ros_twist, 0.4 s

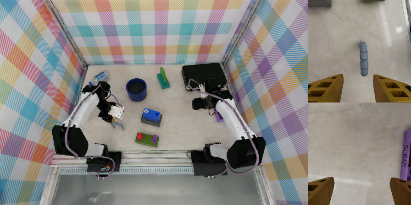R 269 -271 169, 37 4 -93, 13 -99 1, 69. L 204 243 150, -9 -21 -97, -95 32 1, 37. Camera -172 1 967, 50 1 -87, -1 -100 -1

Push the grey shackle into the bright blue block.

right_twist: {linear: {x: 0.000, y: 0.000, z: 0.000}, angular: {x: 0.00, y: 0.00, z: 0.00}}
right_gripper: {position: 0.070}
left_twist: {linear: {x: 0.004, y: 0.028, z: -0.018}, angular: {x: -0.07, y: 0.00, z: 0.11}}
left_gripper: {position: 0.037}
